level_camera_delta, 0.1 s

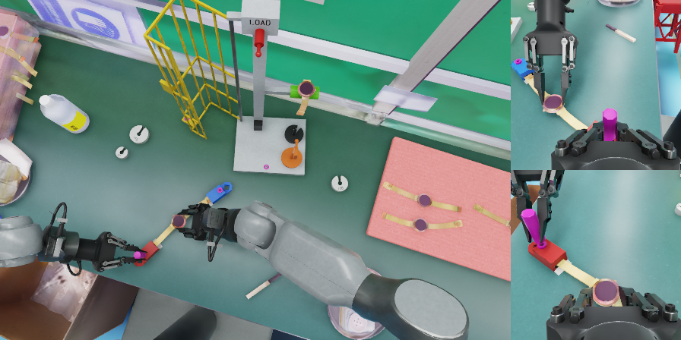R -206 975 95, -70 71 9, 10 -2 99, 37. L -287 940 5, 72 69 -8, -12 0 -99, 17. Camera 997, 0 97 24, 100 0 0

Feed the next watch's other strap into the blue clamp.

R501504501500500500463 L499498501500499501483
